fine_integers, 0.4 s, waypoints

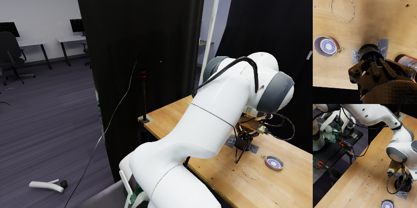R 660 126 46, -3 3 -100, -25 97 3, 11. Camera -148 -168 722, 47 71 -53, 83 -55 0
65953,12574,4607,3903,-30863,-469,1100

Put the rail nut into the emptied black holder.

66757,12006,4092,4398,-31133,-60,8
